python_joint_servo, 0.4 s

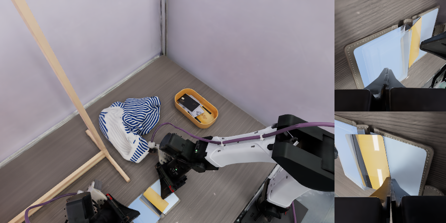R joints 21 96 43 -8 -28 35, 264 -97 17, 23 59 -77, -5 -79 -62, 0. L joints -31 110 63 -14 32 -37, 286 7 31, 7 -67 -74, -7 -74 66, 0. Camera 148 6 759, 38 -39 -84, -71 -70 0
right.servo_j([0.365, 1.676, 0.744, -0.137, -0.484, 0.617])
right.gripper.move(0.000)
left.servo_j([-0.534, 1.926, 1.106, -0.247, 0.566, -0.642])
left.gripper.move(0.000)

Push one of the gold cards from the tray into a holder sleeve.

right.servo_j([0.348, 1.731, 0.700, 0.087, -0.634, 0.708])
left.servo_j([-0.535, 1.928, 1.101, -0.267, 0.538, -0.639])
